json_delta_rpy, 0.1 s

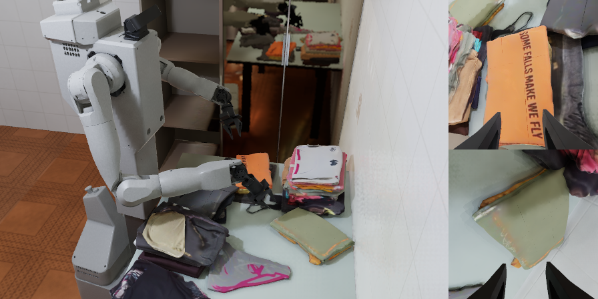R 671 -40 134, 65 15 -75, 58 54 61, 36. L 400 310 199, 50 -57 -65, -86 -25 -44, 38. Camera 962 -1461 1389, -27 78 -56, 94 33 0

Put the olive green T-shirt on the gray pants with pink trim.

{"right": {"position": {"x": 10.8, "y": -9.8, "z": -2.7}, "rotation": {"roll": 0.3, "pitch": -0.3, "yaw": 1.3}, "grip": 0.42}}
